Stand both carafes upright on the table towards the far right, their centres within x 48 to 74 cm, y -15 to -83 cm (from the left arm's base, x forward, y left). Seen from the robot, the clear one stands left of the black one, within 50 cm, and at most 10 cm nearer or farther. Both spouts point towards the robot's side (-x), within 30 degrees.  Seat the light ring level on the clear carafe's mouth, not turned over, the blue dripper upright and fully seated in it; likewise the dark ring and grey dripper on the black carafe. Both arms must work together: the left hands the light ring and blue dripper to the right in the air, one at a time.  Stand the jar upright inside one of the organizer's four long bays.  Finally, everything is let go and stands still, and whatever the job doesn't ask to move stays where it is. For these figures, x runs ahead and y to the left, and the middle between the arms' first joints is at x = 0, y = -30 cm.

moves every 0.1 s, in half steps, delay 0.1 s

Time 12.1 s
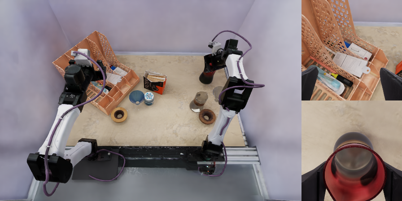C561 R599706424477581554593501537072 L436661388506520598600492495091

R496516510507492504490
R495520508507494504490
R496518510507494504490
R496518510507494504490
R498516511507496504490
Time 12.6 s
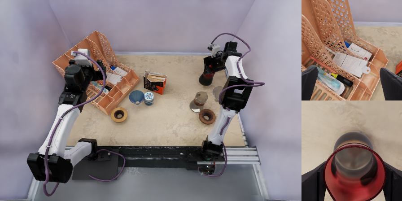C561 R599709424476581554592501539072 L436661388506520598600492495091

R495518511507496504490
R496516510507496504490
R496512510507496504490
R496506510507496504490
R496502510507496504490
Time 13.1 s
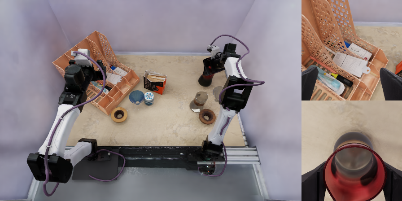C561 R599712424476581554592501540072 L436661388506520598600492495091

R496500510507496504490
R497502508504496505490
R496502507504496505490
R498500503
R501502503
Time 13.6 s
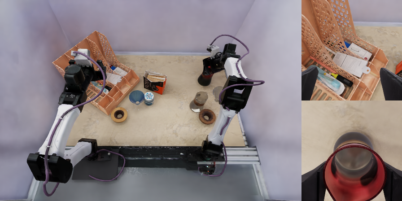C561 R598712425474579555591502541072 L436661388506520598600492495091

R504502500
R503504499
R503504499
hold
hold
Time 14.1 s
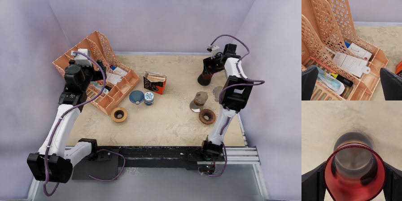C561 R598712425473578556591502542072 L436661388506520598600492495091

hold
hold
hold
R501498498498500499520
R501498498498500499520
R501498498500500500518
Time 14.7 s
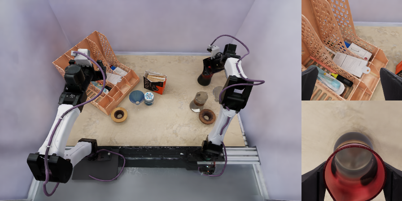C561 R598712425473578556591502542080 L436661388506520598600492495091

hold
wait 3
R505476489
R508454479
R514424464
R517394451
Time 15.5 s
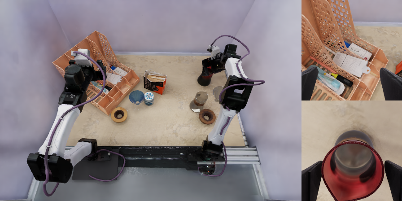C561 R599712424472579554591503542090 L436661388506520598600492495091

R511388445506490499500
R501394442507478497500
R493418429506462499500
R488444414500452500500
R484458402499444502500
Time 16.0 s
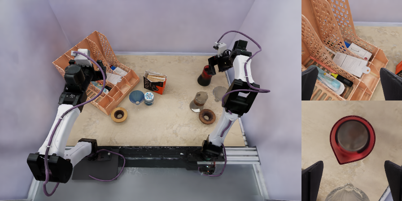C561 R603699416469579553587501549090 L436661388506520598600492495091

R481458396499440502500
R470456394502438501500
R460458392503436502500
R454464397502438504500
R450476400501440506500
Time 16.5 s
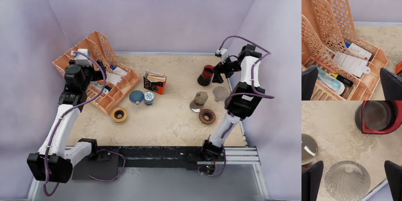C561 R602696401454579541567501574090 L436661388506520598600492495091

R447492400498440506500
R444504398496440507500
R439508398493440507500
R440506405495446508500
R445500418496454507500
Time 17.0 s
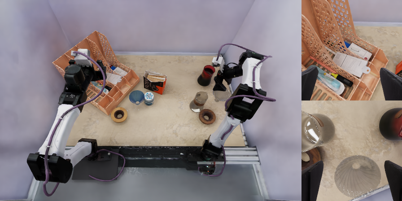C561 R597696389444579524539499592090 L436661388506520598600492495091

R450498426496462507500
R454496435496468507500
R456496439493472507500
R457496444491476506500
R460496447490480505500
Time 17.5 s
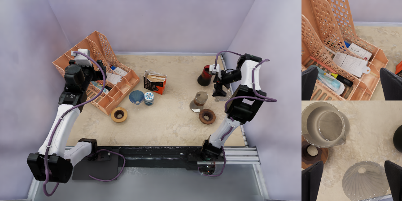C561 R593698381440578515520497598090 L436661388506520598600492495091

R463496450490484505500
R466494450490486505500
R468496449488486504500
R468496446488486504500
R470496450488488504500
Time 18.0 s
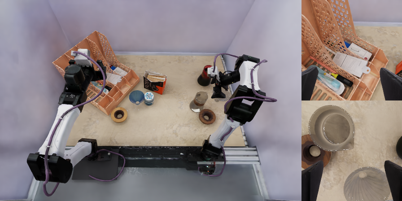C561 R590699379438578511512496599090 L436661388506520598600492495091

R474494455488490504500
R478492460489494502500
R478492460486496503500
R480492461486496503500
R480492461486496503500
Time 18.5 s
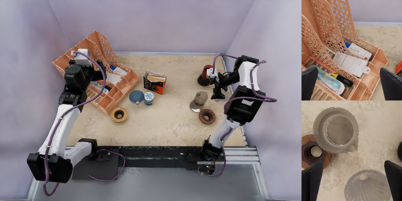C561 R589699378437578509509496600090 L436661388506520598600492495091

R482492465487496501500
R487494473490498501500
R495498482493500500500
R498502492
R501504498
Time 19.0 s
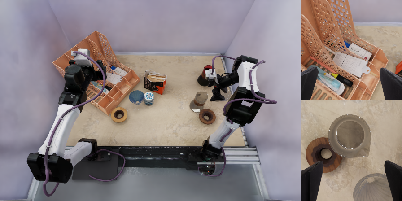C561 R586697373437577504507501600090 L436661388506520598600492495091

R503502502
R502502504
R502502504
R502502504
R502502504
R502502504
R502502504
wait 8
R500514500500506500500
R499526497500514500500
R492542495500522500500
